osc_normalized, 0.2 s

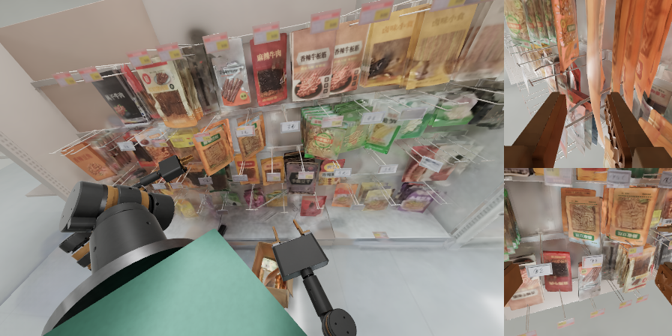R 378 270 800, 45 89 5, -89 45 -1, 72. L 315 822 904, 98 -19 9, 19 98 0, 20. Base. Head 49 43. Camera 126 40 1356, 45 64 -62, 73 -66 -16

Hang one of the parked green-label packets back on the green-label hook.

[0.000, 0.000, 0.000, 0.000, 0.000, 0.000, -0.99, 0.072, 0.006, 0.005, 0.000, 0.000, 0.000, 0.44, 0.000, 0.000, 0.000, 0.000, 0.000]
